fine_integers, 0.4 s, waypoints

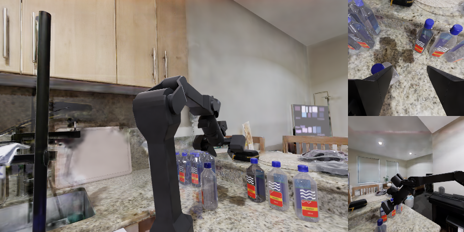R 364 160 219, 64 21 -74, 31 -95 0, 61. Camera -161 -269 344, 57 82 5, 82 -57 -4
36406,16040,21868,-27940,-4484,-10873,6052

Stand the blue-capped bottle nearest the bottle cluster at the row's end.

31593,22327,21493,-27586,-5466,-10743,5999
